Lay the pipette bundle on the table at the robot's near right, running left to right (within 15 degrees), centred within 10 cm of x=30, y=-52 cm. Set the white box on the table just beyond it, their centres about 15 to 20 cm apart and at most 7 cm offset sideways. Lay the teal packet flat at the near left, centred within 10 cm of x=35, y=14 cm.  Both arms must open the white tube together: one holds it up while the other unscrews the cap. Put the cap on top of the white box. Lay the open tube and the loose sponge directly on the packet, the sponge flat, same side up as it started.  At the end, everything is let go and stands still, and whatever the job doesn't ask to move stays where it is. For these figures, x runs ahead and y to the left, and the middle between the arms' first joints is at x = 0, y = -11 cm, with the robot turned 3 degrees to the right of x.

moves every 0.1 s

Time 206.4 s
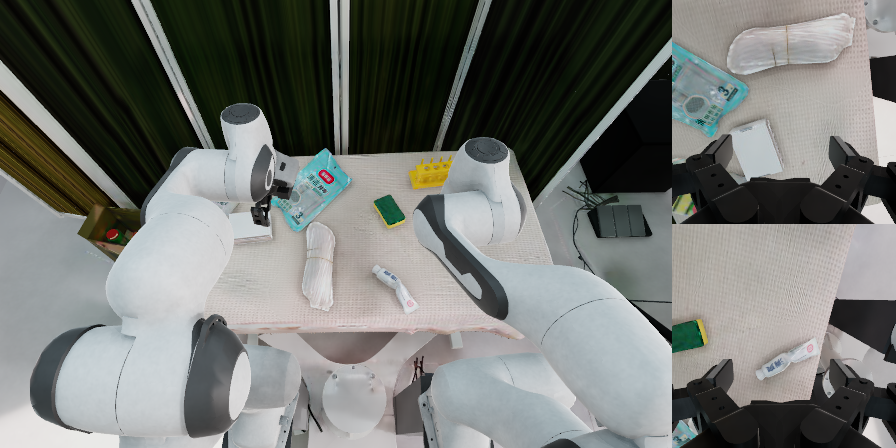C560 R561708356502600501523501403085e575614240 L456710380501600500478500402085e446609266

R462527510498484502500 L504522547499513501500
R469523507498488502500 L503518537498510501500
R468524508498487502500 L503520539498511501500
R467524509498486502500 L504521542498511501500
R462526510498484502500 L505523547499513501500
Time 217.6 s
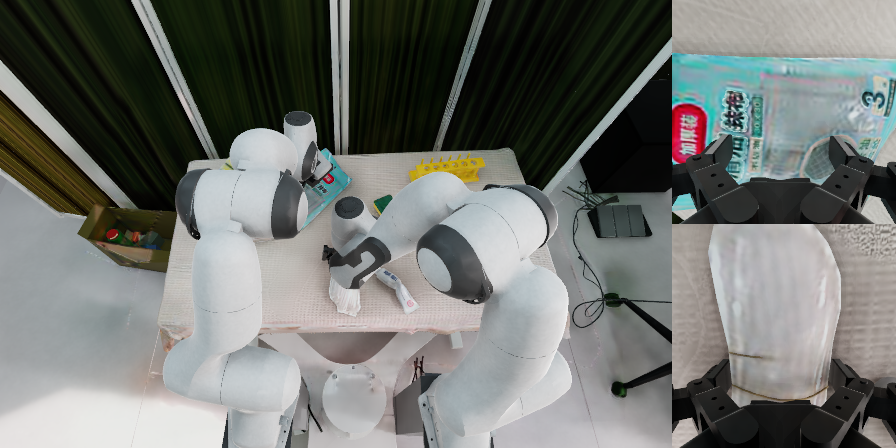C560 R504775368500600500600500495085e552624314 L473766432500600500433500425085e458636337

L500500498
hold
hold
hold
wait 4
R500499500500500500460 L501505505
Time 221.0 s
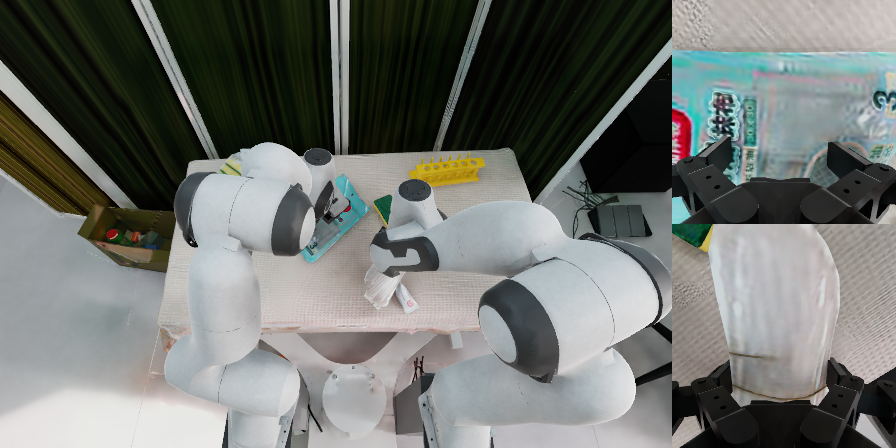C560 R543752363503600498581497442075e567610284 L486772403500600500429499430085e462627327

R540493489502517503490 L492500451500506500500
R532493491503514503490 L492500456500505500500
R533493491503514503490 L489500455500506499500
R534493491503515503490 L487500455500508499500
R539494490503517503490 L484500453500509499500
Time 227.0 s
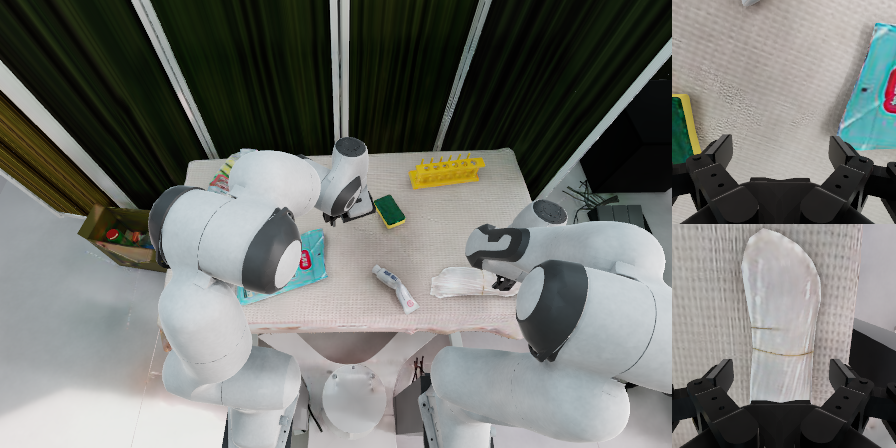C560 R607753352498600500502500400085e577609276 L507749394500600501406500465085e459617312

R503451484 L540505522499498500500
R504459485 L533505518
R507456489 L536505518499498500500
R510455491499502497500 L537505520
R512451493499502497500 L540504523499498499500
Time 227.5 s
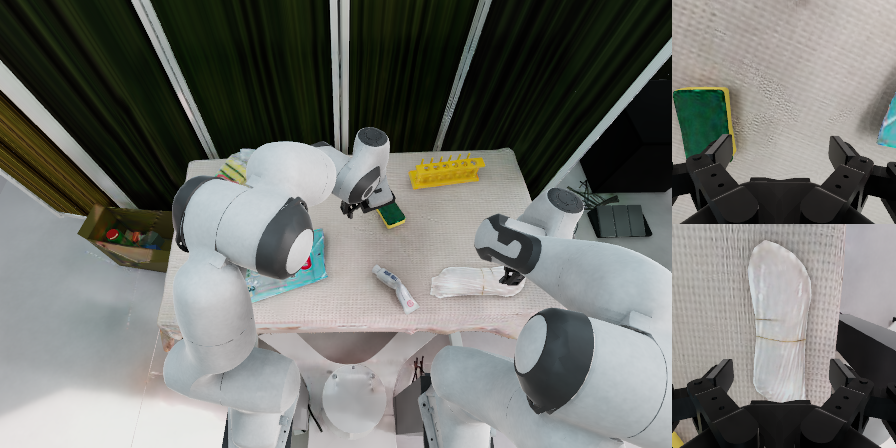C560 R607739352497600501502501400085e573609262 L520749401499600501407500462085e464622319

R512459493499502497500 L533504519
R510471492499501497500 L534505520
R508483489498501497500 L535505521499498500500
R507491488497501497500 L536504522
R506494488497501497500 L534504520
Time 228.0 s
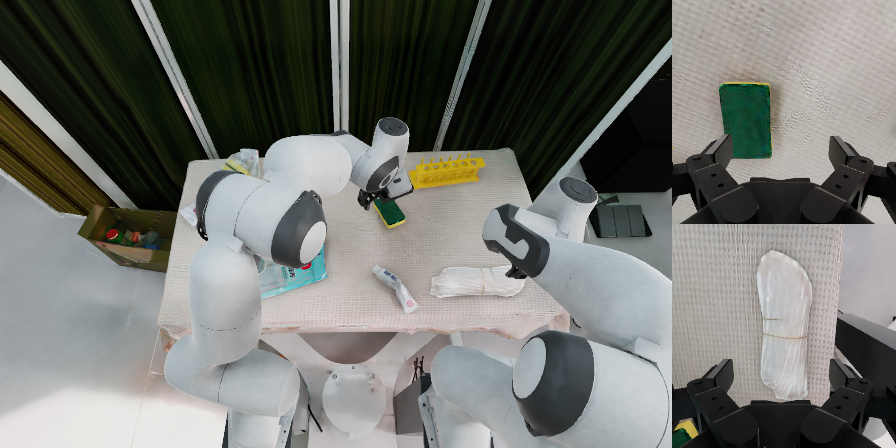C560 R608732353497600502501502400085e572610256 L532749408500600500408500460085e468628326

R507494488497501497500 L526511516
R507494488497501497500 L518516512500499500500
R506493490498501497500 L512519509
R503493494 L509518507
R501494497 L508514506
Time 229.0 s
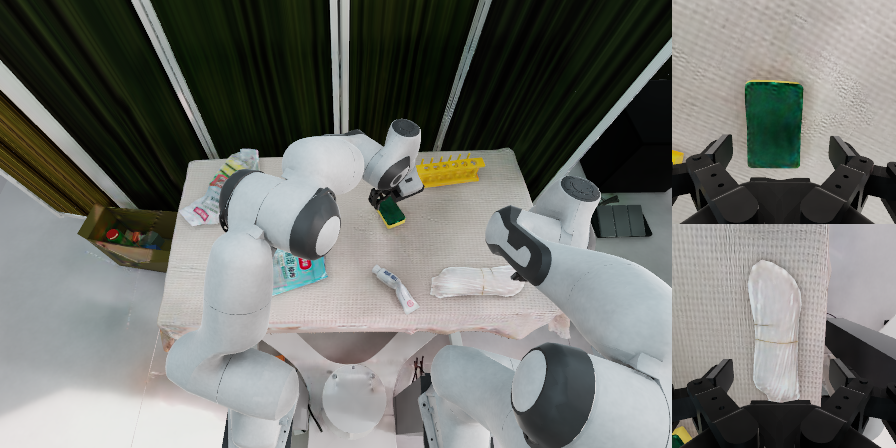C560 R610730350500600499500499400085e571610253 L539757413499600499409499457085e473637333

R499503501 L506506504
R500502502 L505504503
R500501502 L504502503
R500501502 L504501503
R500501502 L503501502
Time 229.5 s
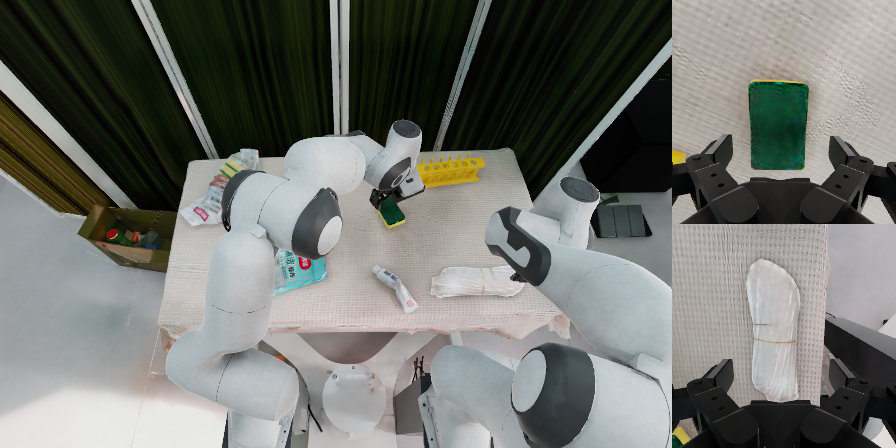C560 R610731349500600499500499400085e571610253 L540758413500600500409500458085e474638333

R500501502 L502501501
R500501502
hold
hold
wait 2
L503514504
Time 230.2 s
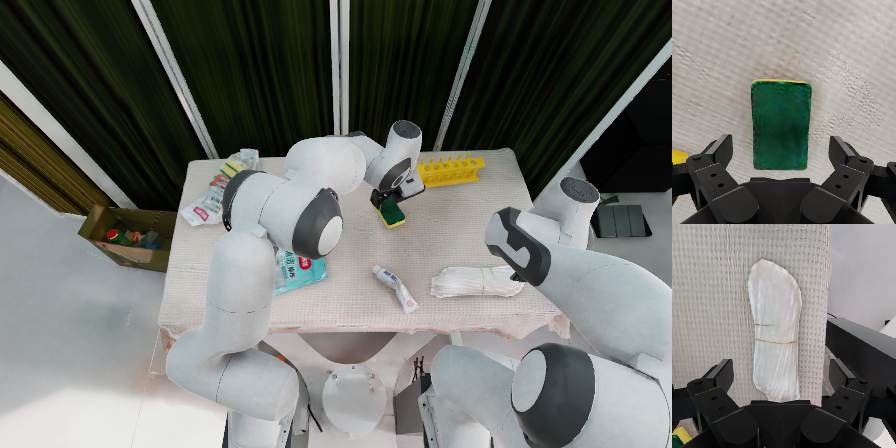C560 R610731350500600500500500400085e571610253 L541758414500600500409500458085e475638334

L506527509
L506536509
L506539507
L502532501
L498522495
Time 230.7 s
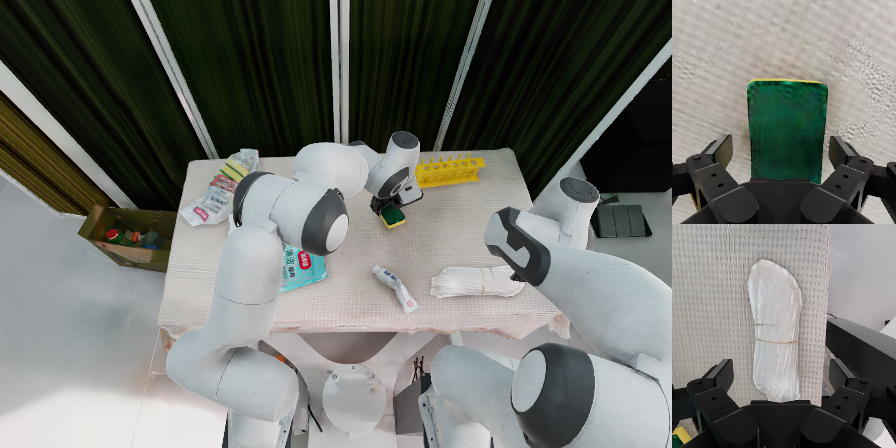C560 R610731350500600500501500400085e571610253 L542771415500600500409500459085e477645338

L497509495
L497500497
L497496497
L497495497
L497495497
L497496497
L497496497500499501460
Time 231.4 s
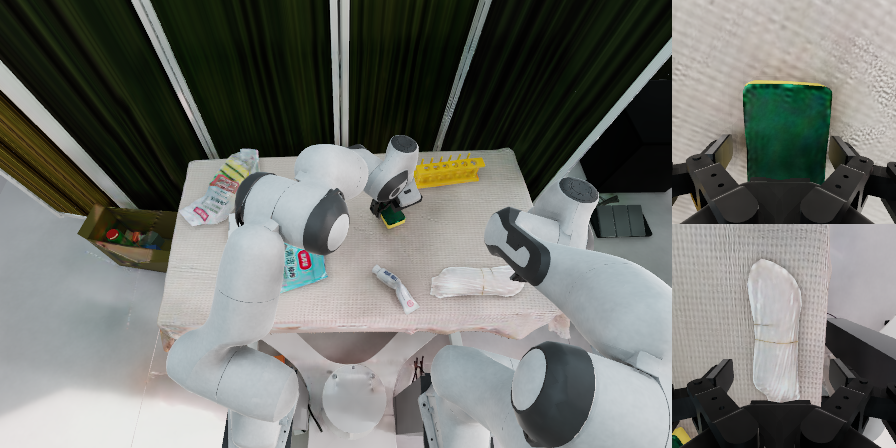C560 R610731350500600500501500400085e571610253 L542773415500600500409500458084e477646339

L497496497500500501460
L497496496500500501460
L497496496500500500460
L497497496500500500460
L498498497499500500460
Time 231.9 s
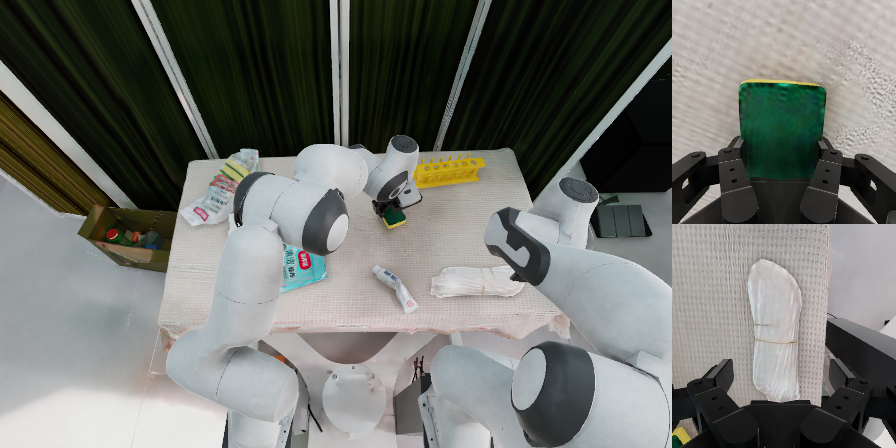C560 R610731350500600500501500400085e571610254 L541772414500600500409500458051e477645338

L499499499500500500460
L500500501500500500460
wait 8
L499477497
L496454493
L487437488499499500490
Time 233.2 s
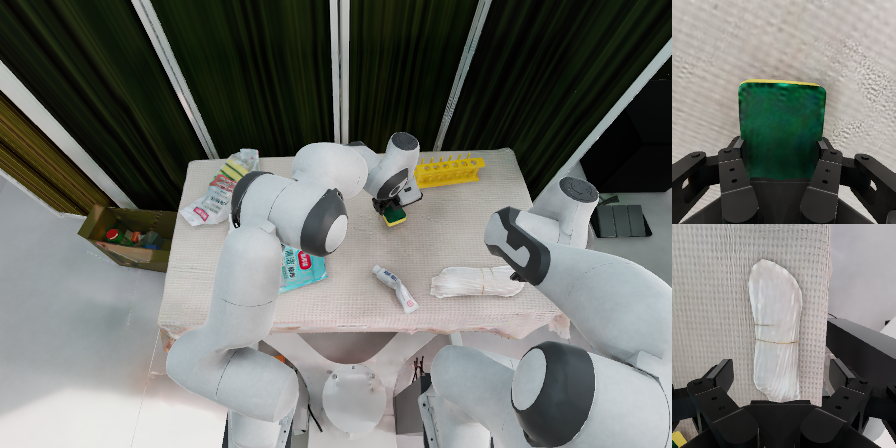C560 R610731350500600500501500400085e571610254 L541766415500600502409501458051e476642336

L478429481498498500490
L464446475497497500490
L454469471497498500490
L454489471496499500490
L455500469496500499490
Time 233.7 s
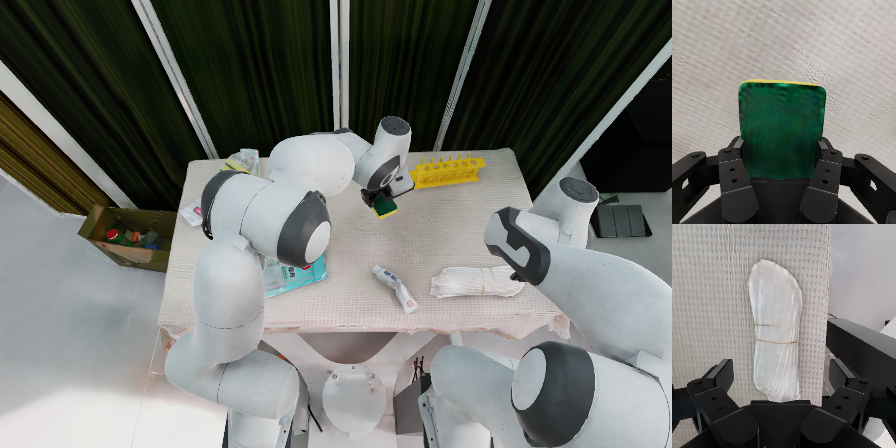C560 R610731350500600500501500400085e571610254 L529750410497600502411499454051e469628326

L458502470497500497490
L458501469498501497490
L469498475498501497490
L468495474
L467494474
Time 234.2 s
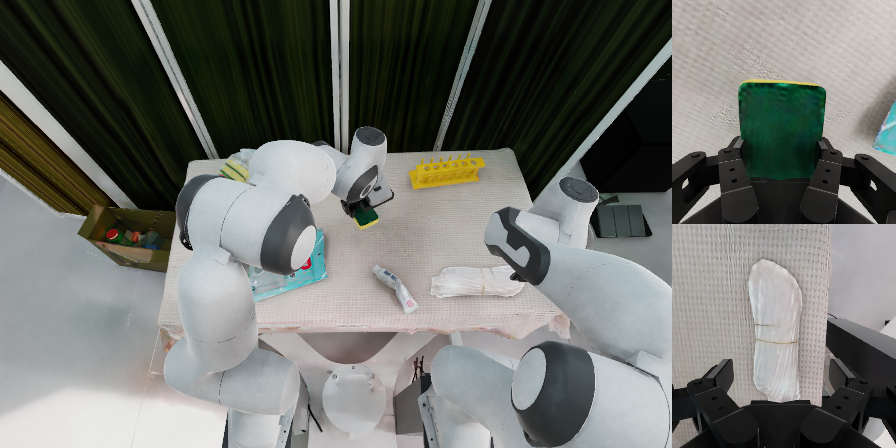C560 R610731350500600500501500400085e571610254 L515752402498600500412498452051e463622320

L462495472499501498490
L470495477
L468495476
L466495475500501497490
L461496473
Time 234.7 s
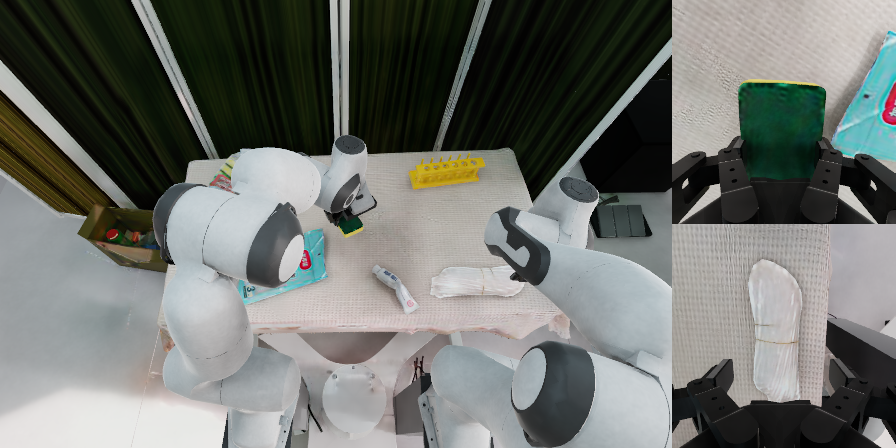C560 R610731350500600500501500400085e571610254 L502751395498600500413498451051e459618312

L468496478
L466495477500501498490
L465495477
L461495475500501498490
L468495480
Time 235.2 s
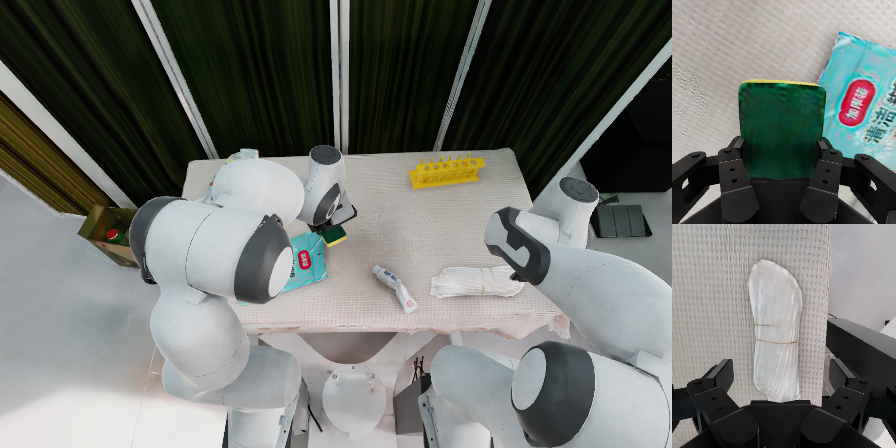C560 R610731350500600500501500400085e571610254 L489751387499600499414498449051e456614305

L466495479501501499490
L465495478501500499490
L461495476
L469495480
L467495480
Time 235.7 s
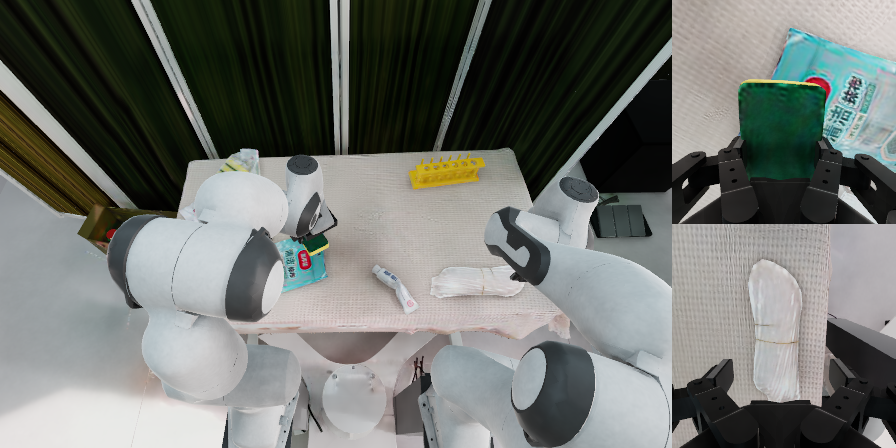C560 R610731350500600500501500400085e571610254 L476751380498600499415498448051e453611297

L465495479501501498490
L460495476
L468495481
L467495480501501498490
L466495479501500498490
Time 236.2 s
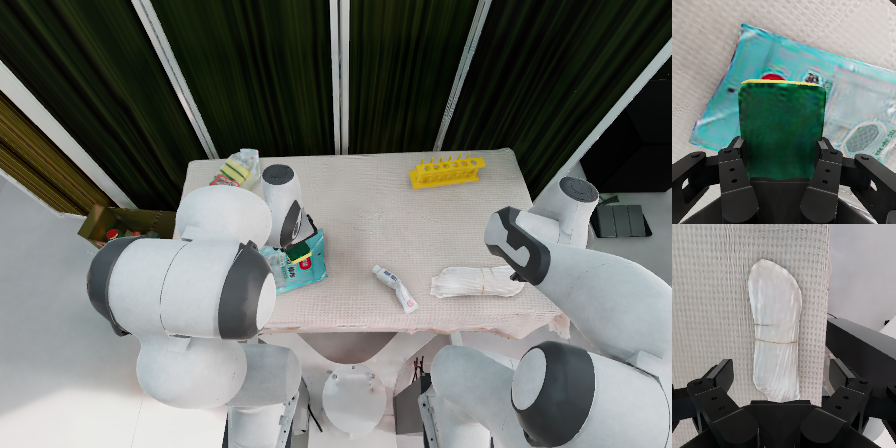C560 R610731350500600500501500400085e571610254 L464751374499600499415498447051e451610290

L461495477
L469495481
L467495481
L466495480502501499490
L461495477
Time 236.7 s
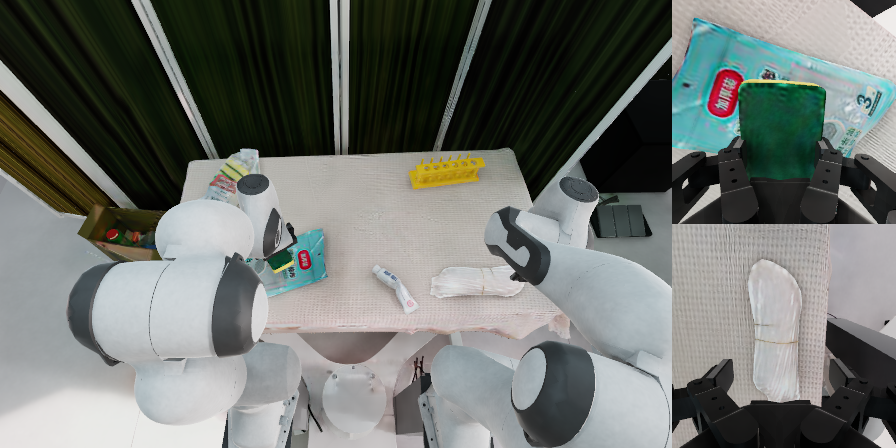C560 R610731350500600500501500400085e571610254 L451751367499600498416499445051e449609283

L469495482
L474503486502501499490
L480511491
L483517496
L483520499
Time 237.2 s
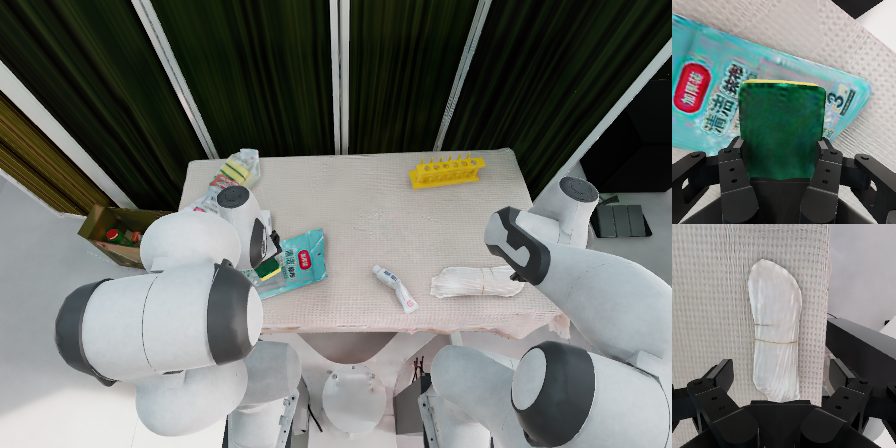C560 R610731350500600500501500400085e571610254 L443753362500600501418501443051e448608280

L487524501
L490527503
L493523503
L495522502498502500490
L495520503498502500490
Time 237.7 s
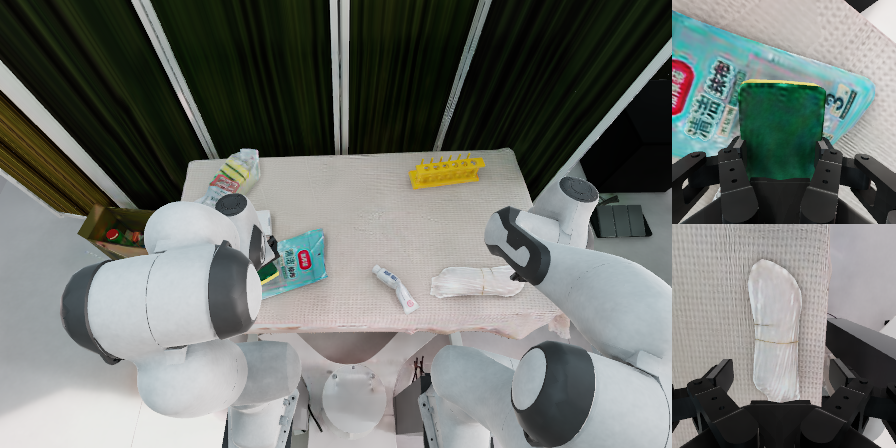C560 R610731350500600500501500400085e571610254 L441758361500600501418501443051e447609287

L495516504
L495515505
L495514505
L496513503
L496512500
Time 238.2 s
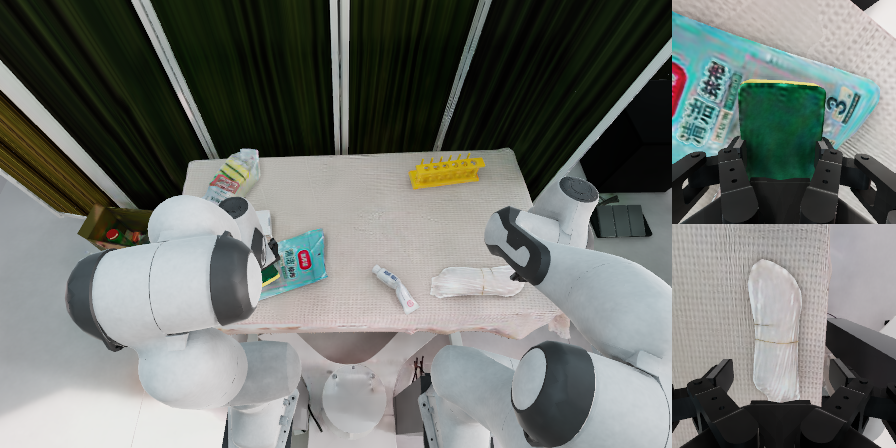C560 R610731350500600500501500400085e571610254 L441761361500600501418501443051e447610290

L496511497
L496510497
L496508498
L496507499
L496507500500503500529
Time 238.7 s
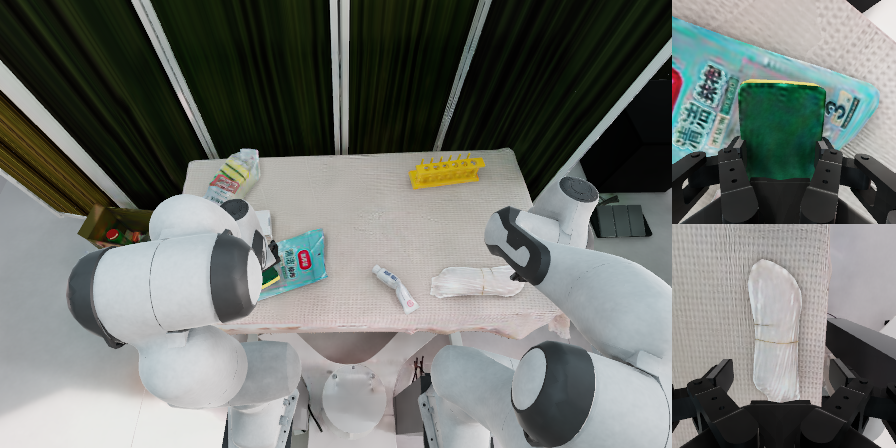C560 R610731350500600500501500400085e571610254 L441762360500600500418500443051e447610291

L496506501500503500529
L496506500500503500529
L496506500499502500521
L497505500499501500509
L499503501
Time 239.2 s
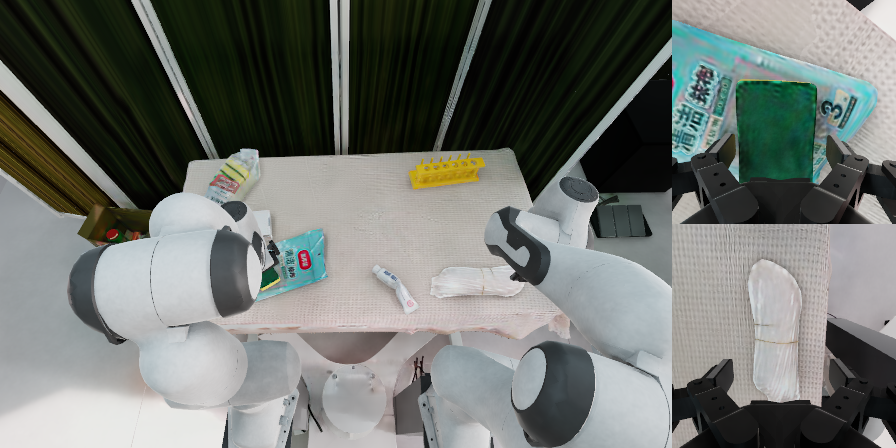C560 R610731350500600500501500400085e571610254 L440764359500600500417500444080e446610293

L500501503
L501500503
L501499504
L501499503
L501499501
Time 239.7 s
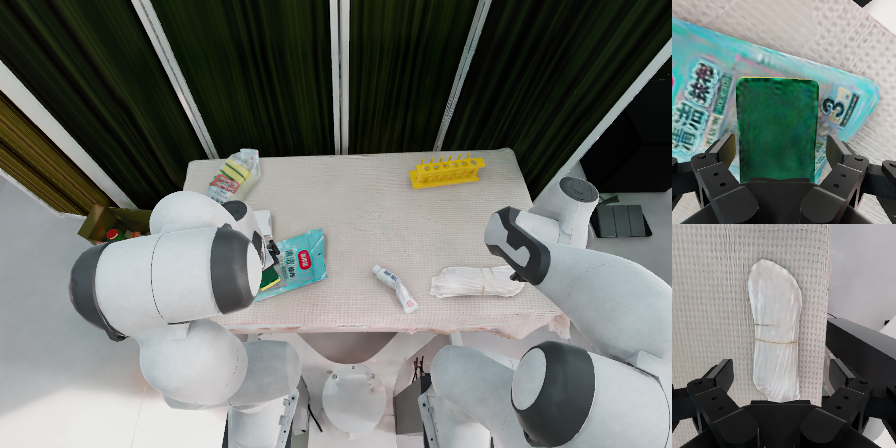C560 R610731350500600500501500400085e571610254 L440764360500600500417500445080e446610294

hold
hold
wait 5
L501492495500492500500
L501485490500484500500
L500479492500476500500
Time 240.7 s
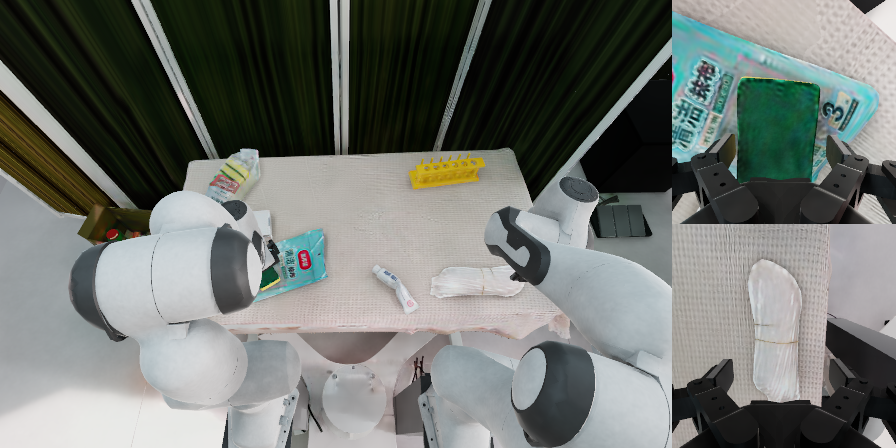C560 R610731350500600500501500400085e571610254 L440764359500600499422500438080e446610293

L499472496501473501500
L497469500502472501500
L496469503502471501500
L494472507502471501505
L492476511502471500505
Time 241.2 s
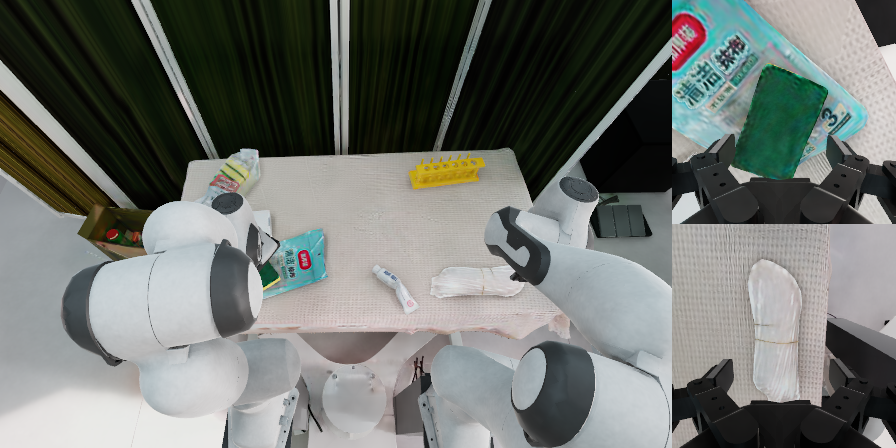C560 R610731350500600500501500400085e571610254 L438757361500600499447499415083e447609286

L491481516502471500500
L490484519501471500500
L489488520501470500500
L489492520501470500500
L487498520500471500500
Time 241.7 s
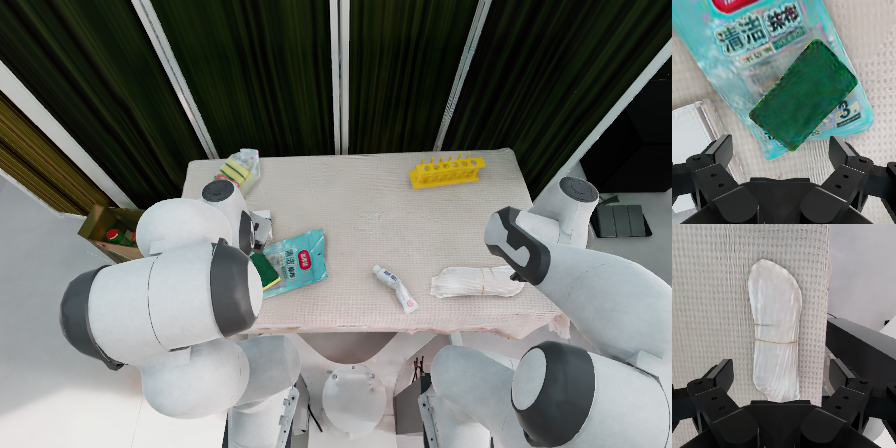C560 R610731350500600500501500400085e571610254 L433753368499600501481501402085e447609286

L487502520499471499500
L486505521499471499500
L486506523499471499500
L485506523499471500500
L485505524499471500500
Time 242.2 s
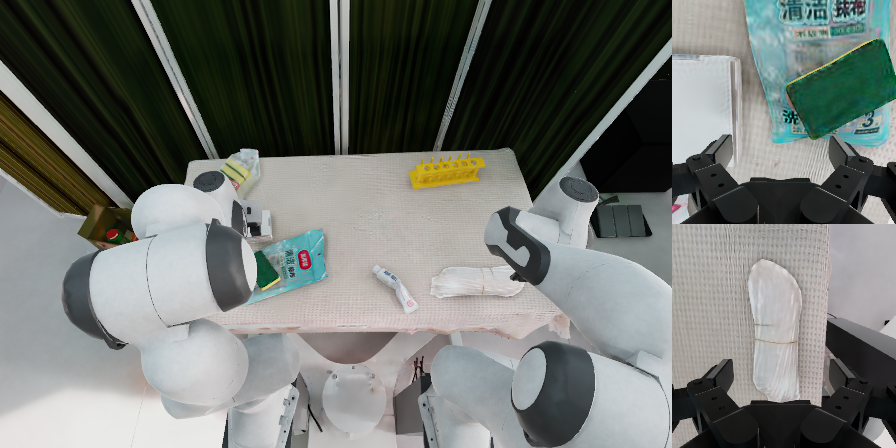C560 R610731350500600500501500400085e571610254 L427754374500600501518501402085e445610293

L485504524499471500500
L484504523499471500500
L483503523499472500500
L482503523500472500500
L487502517500480500500
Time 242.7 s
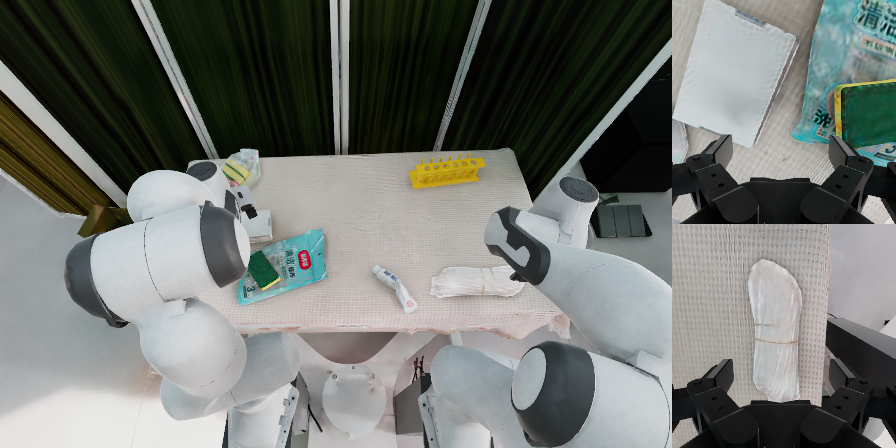C560 R610731350500600500500500400085e571610254 L421755382500600500550500413085e441612301

L488502515500481500500
L490501514499482500500
L490500514499482500500
L492499511499486500500
L493500510500488500500
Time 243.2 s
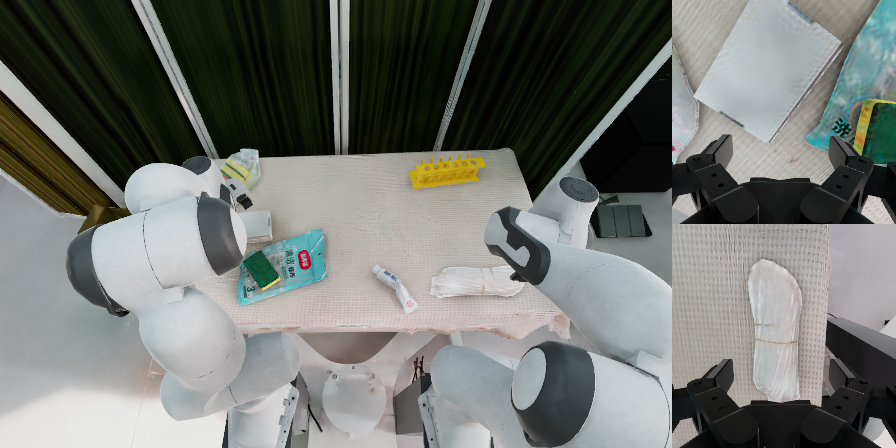C560 R610731350500600500500500400085e571610254 L418756386500600500566500425085e440614305

L494500509500489500500
L494500509500488500500
L494499510500488500500
L494499511500487500500
L496499509500490500500
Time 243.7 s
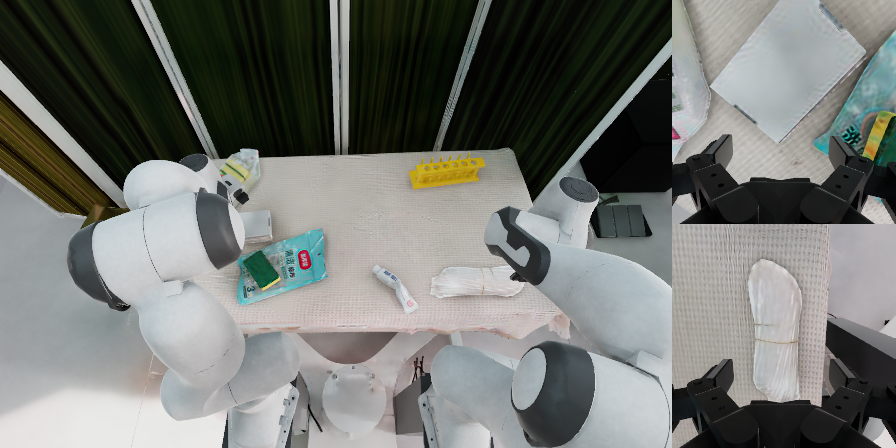C560 R610731350500600500500500400085e571610254 L415757389500600500575500434085e438615307

L498498507500493500500
L500498505500496500500
L501497503500497500500
L501497503
L501497502
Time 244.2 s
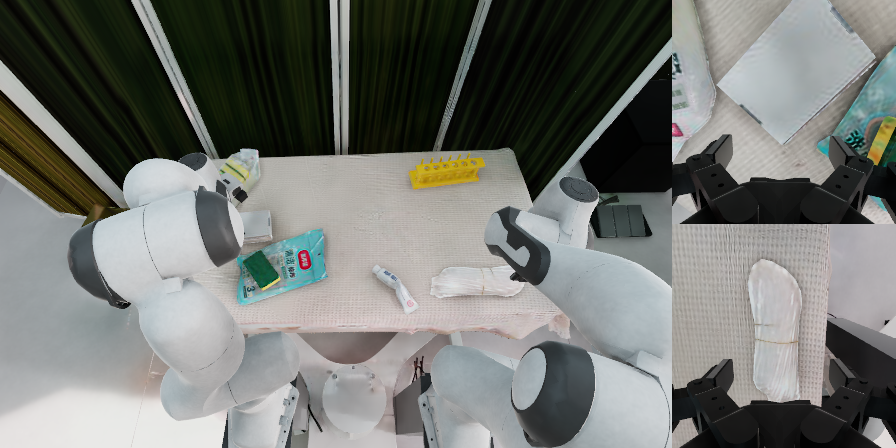C560 R610731350500600500500500400085e571610254 L415757390500600500577500436085e438615308

L501497502
L502498502
L502498501
L502499500
hold
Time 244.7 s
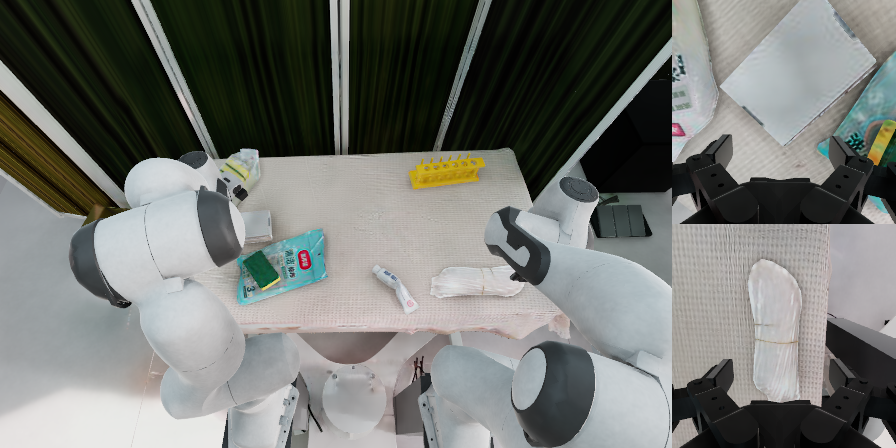C560 R610731350500600500500500400085e571610254 L415757390500600500578500437085e438616309

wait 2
L498512503
L496524507
L496534507
L497539508
L498537508
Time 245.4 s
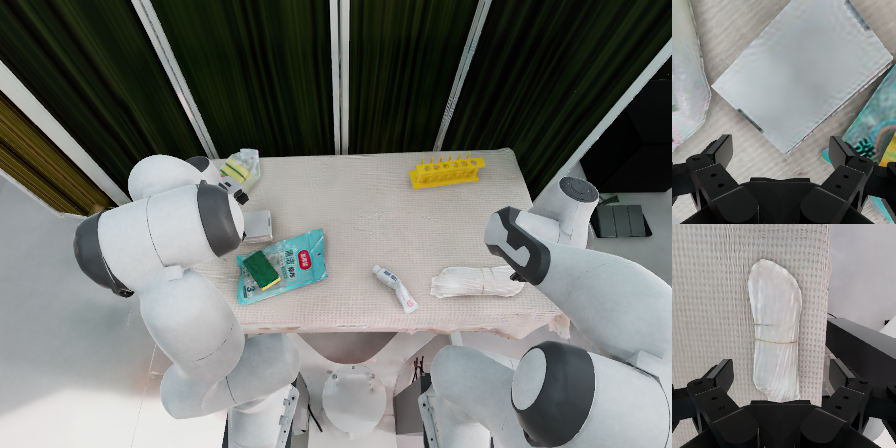C560 R610731350500600500500500400085e571610254 L414764390500600499578499438085e437618313

L499532508
L499522508
L498515508
L509508512502504501500
L520504516502507501500
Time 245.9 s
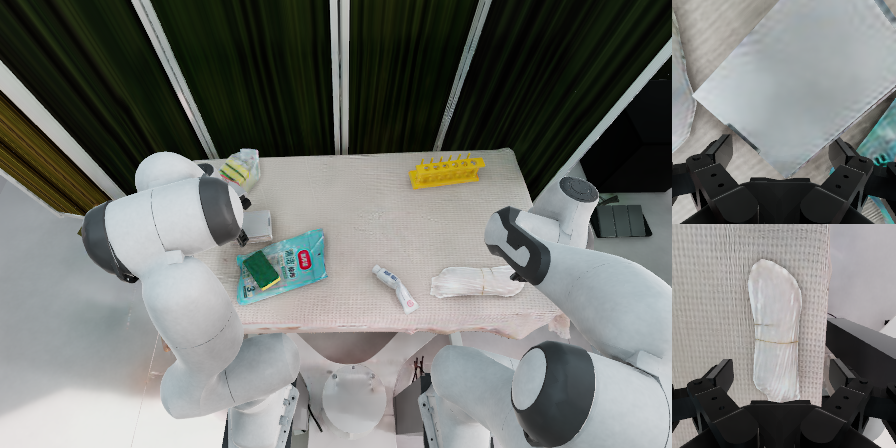C560 R610731350500600500500500400085e571610254 L415771391501600498578498437085e436622320

L531502525502512501500
L536503531502516501500
L536504533502517500500
L536505531501516500500
L536505529500515500500
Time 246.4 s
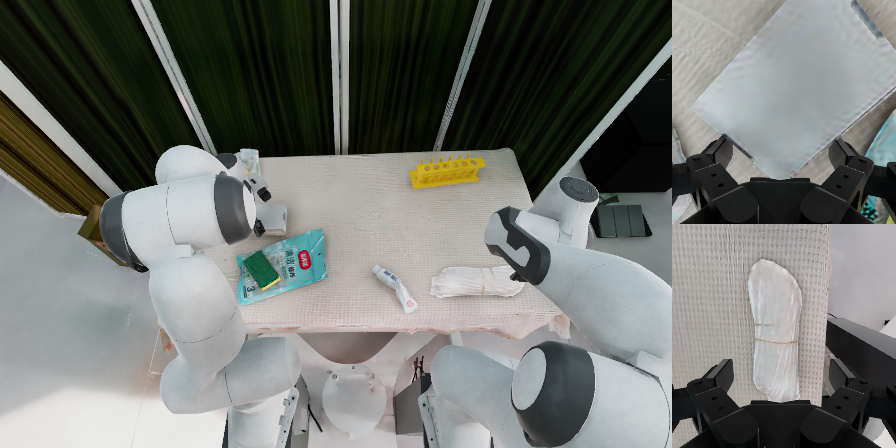C560 R610731350500600500500500400085e571610254 L429770401501600500568500427085e440623323

L535505528500514501500
L538505527500514501500
L539504527500514501500
L540504525500513500500
L540504524500514500500
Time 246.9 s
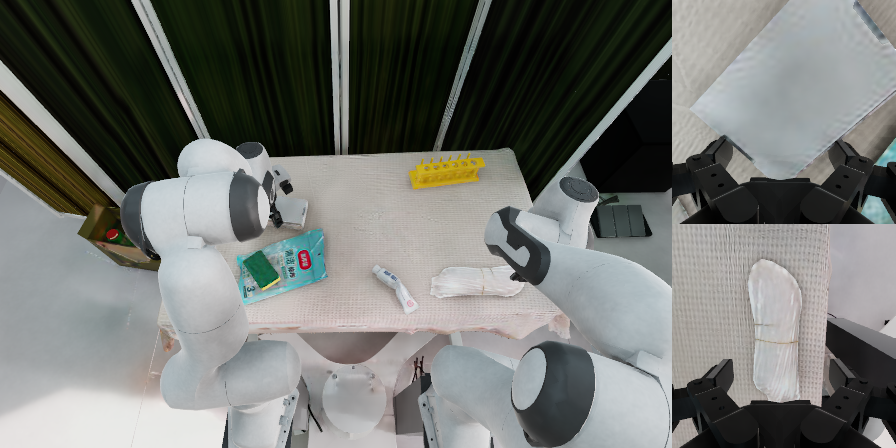C560 R610731350500600500500500400085e571610254 L445770410501600500556500417085e444626328

L541504523500515500500
L540504523500515501500
L541504521500517501500
L543504520500519501500
L542504518500520500500
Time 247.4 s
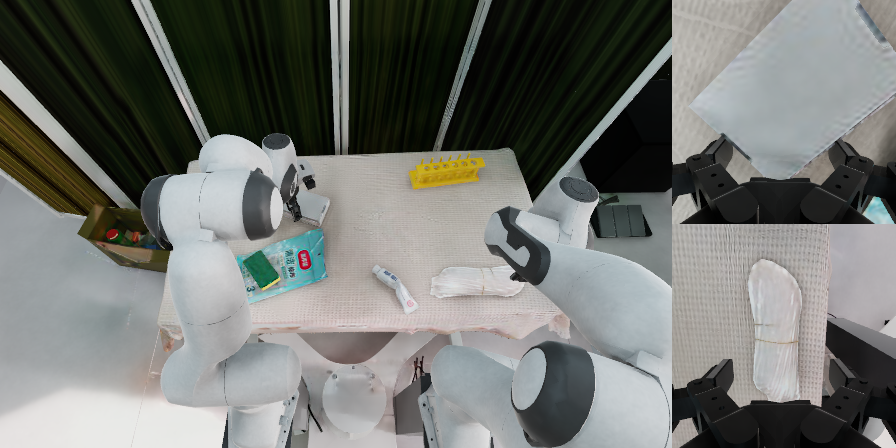C560 R610731350500600500500500400085e571610254 L461771416500600500542500409085e449630331

L543504516500521500500
L543504514500522500500
L543504513501521500500
L545503510501521500500
L546503508501521500500
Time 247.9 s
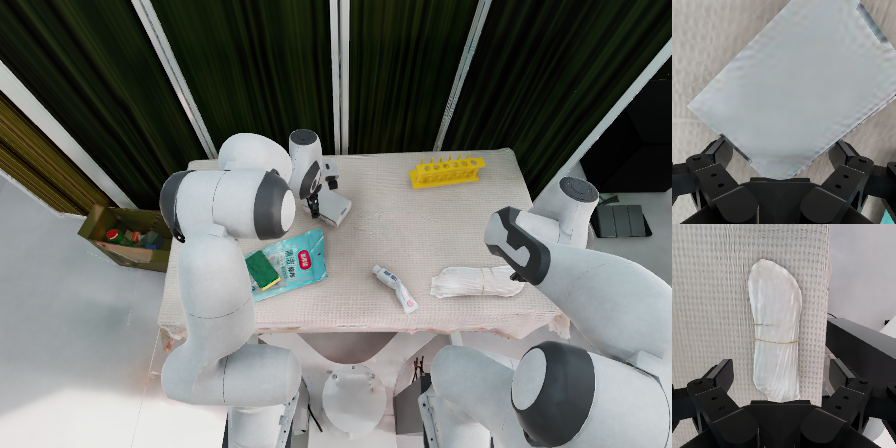C560 R610731350500600500500500400085e571610254 L479771420500600500521500402085e454633334

L545503506500520500500
L545503504500519500500
L545502502500517500500
L544502501501516500500
L544502498501514500500
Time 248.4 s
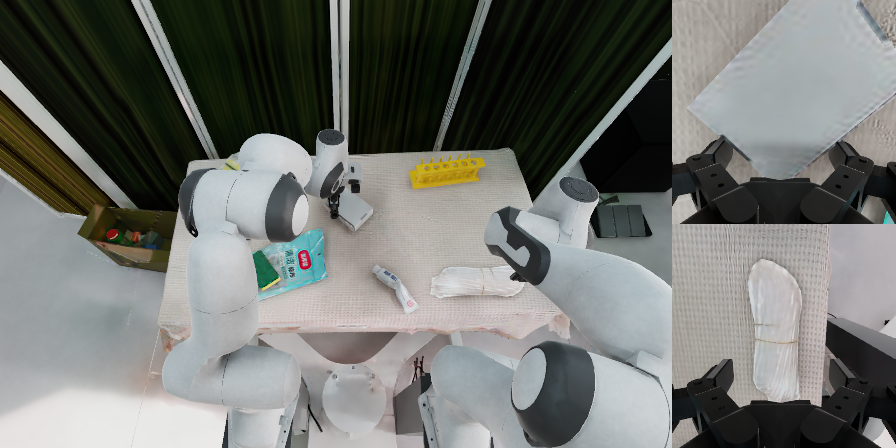C560 R610731350500600500500500400085e571610254 L497771419500600499503499400085e460635336

L545502497501512500500
L544502496501510501500
L545502495501507501500
L545502495501505501500
L545502495501503500500
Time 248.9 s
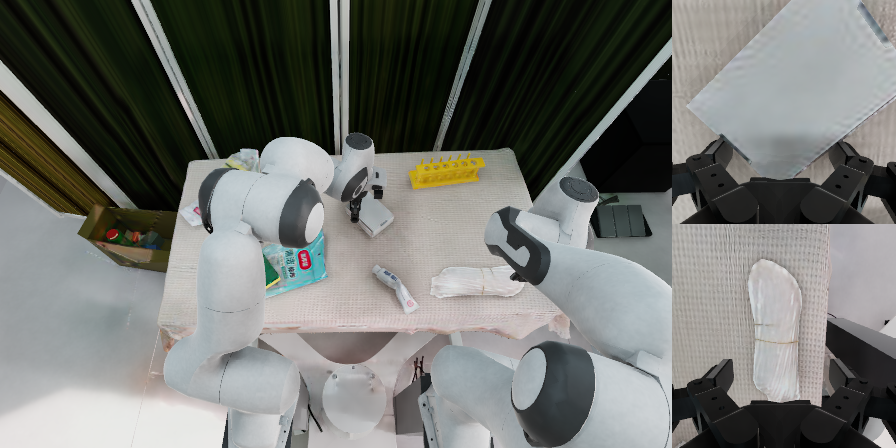C560 R610731350500600500500500400085e571610254 L514771415500600499494499400085e466637336

L545502495
L545502495
L545502495
L546502495
L547502495
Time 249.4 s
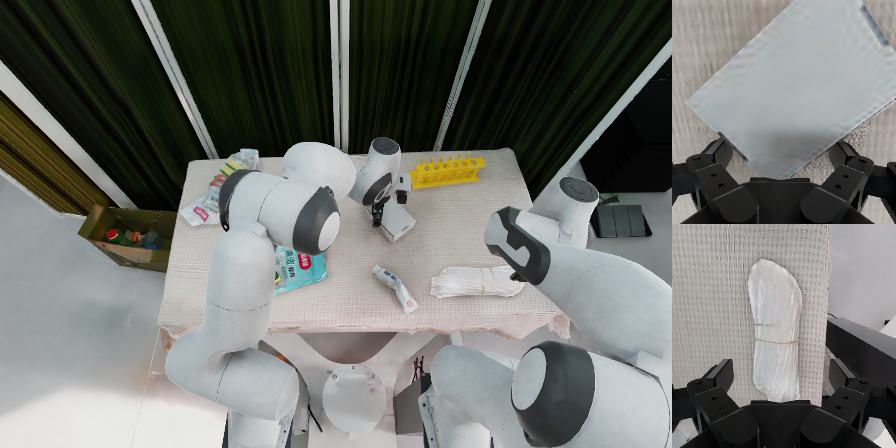C560 R610731350500600500500500400085e571610254 L531771410501600499493499400085e474639335

L546502496
L547502496
L547502496
L546502496
L547502496
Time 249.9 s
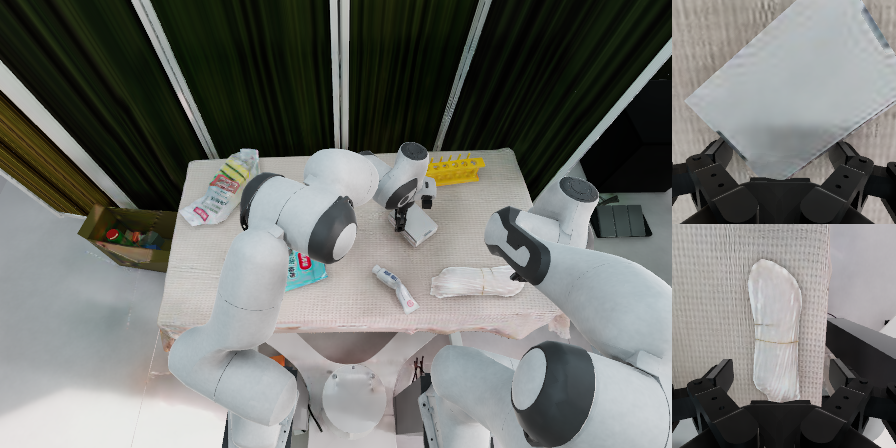C560 R610731350500600500500500400085e571610254 L549771406500600499493499400085e481643334

L547502496
L547502497
L548503497
L548503498
L547503498
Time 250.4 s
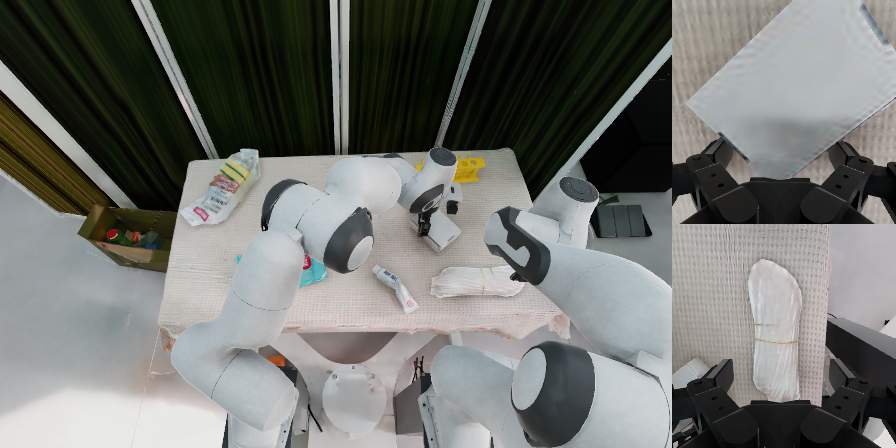C560 R610731350500600500500500400085e571610254 L566771401500600499493499400085e489649333

L544503500
L540502501
L528502505
L522502506
L519502507
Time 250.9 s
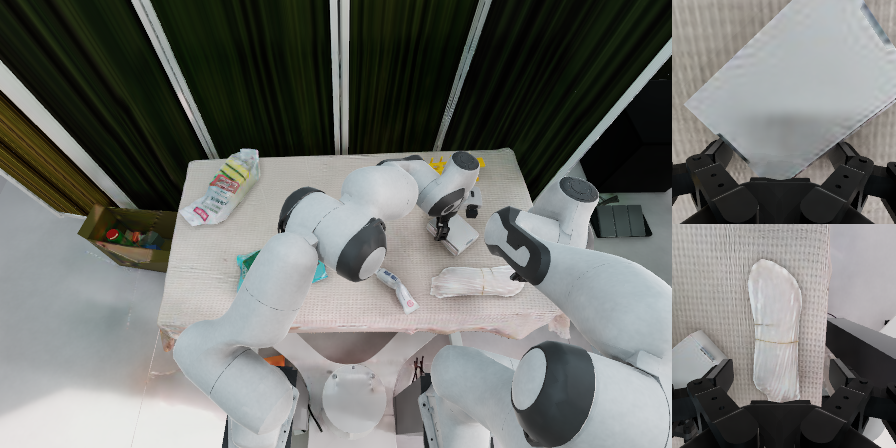C560 R610731350500600500500500400085e571610254 L578772398500600499492499400085e495654333

L513501508
L513500507
L514500506
L511500506
L508501507
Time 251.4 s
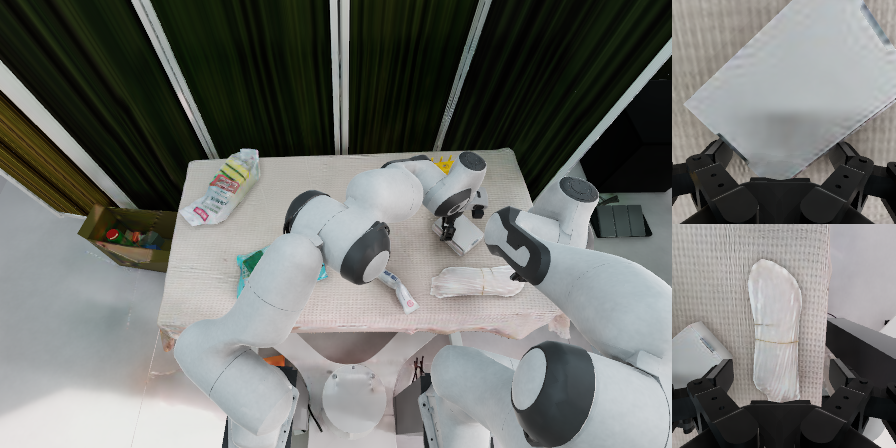C560 R610731350500600500500500400085e571610254 L582771398500600499492499400085e497657332

L505501508
L499500509
L496498509
L493497509
L491496509
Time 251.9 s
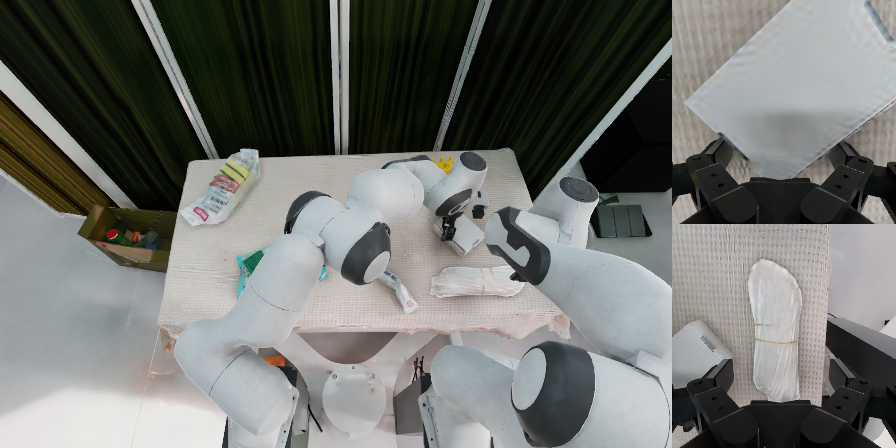C560 R610731350500600500500500400085e571610254 L582772398500600499493499400085e498657333

L489494508
L488494507
L489494506
L491494504
L492493503
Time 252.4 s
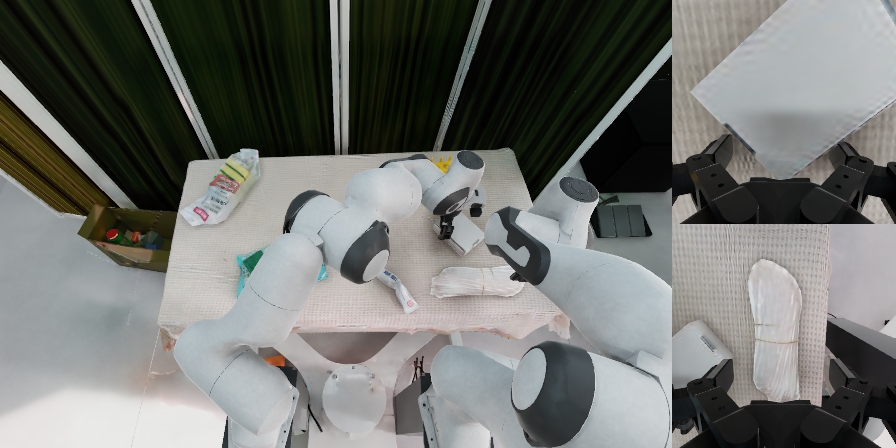C560 R610731350500600500500500400085e571610254 L581772400500600499494499400085e497657333

L493493503
L495493502
L497494501
L499496500
hold
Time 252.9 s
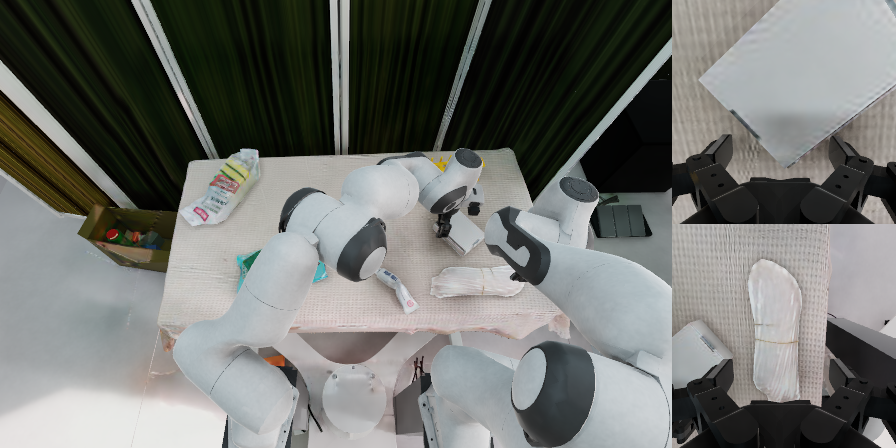C560 R610731350500600500500500400085e571610254 L579770400500600500493500400085e495655333

hold
L502502500
L502502501
L501501501
L501501502
L501501502
L501501502
L501501502
L501501502
L501501502
L501501502
L501501501
L501501501
L501501501
L501501501
L501501501
L501501501
L499497499
L496493496
L495478495500496500500
L494462494500491500500
